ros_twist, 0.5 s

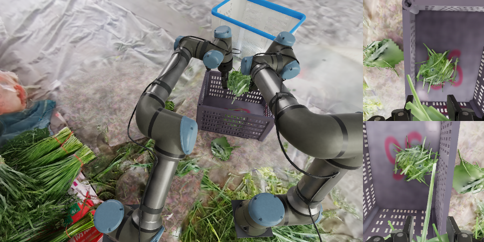R 607 -370 429, 6 18 -98, -97 24 -1, 44. L 638 -242 423, -4 -18 -98, 97 -24 0, 44. Camera -144 24 1237, 56 -1 -83, -4 -100 -1

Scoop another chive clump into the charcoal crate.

right_twist: {linear: {x: 0.004, y: -0.002, z: -0.008}, angular: {x: 0.00, y: 0.00, z: 0.00}}
right_gripper: {position: 0.044}
left_twist: {linear: {x: 0.004, y: -0.001, z: -0.009}, angular: {x: 0.00, y: 0.00, z: 0.01}}
left_gripper: {position: 0.044}
